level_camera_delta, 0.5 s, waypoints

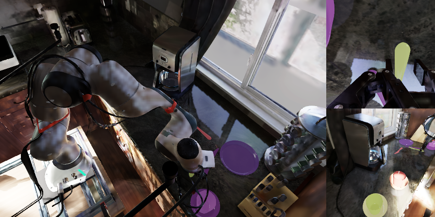R 145 896 390, 19 96 20, -69 -1 72, 38. Camera 915, 0 76 65, 100 0 0

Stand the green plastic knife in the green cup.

R500504498499500499499
